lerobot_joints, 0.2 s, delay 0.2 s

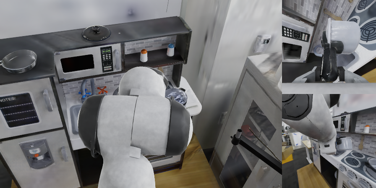R joints -39 12 7 -132 102 134 -19, 540 -230 168, 83 33 -45, -32 -39 -86, 32. Camera -194 58 991, 65 -32 -69, -42 -91 2
{"j1.pos": -38.9, "j2.pos": 12.1, "j3.pos": 7.1, "j4.pos": -131.5, "j5.pos": 101.7, "j6.pos": 133.9, "j7.pos": -18.8, "grip.pos": 41}

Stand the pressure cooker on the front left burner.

{"j1.pos": -46.2, "j2.pos": 22.3, "j3.pos": 5.1, "j4.pos": -130.0, "j5.pos": 115.0, "j6.pos": 113.9, "j7.pos": -27.6, "grip.pos": 0}
